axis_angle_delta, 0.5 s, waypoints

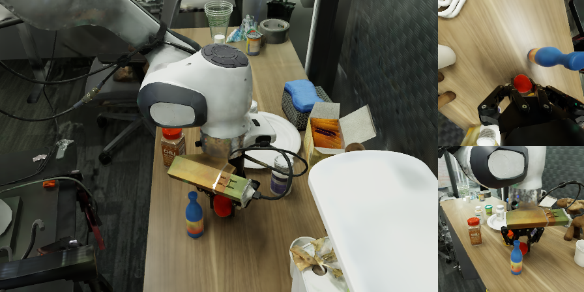R 550 -179 19, 0 1 -100, -78 62 0, 39. Camera 428 -697 635, 16 74 -65, 98 -22 -1

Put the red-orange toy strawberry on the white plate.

position: 2.4 6.0 9.1; rotation: -0.02 0.00 -1.00 13.2; gripper: 0.0
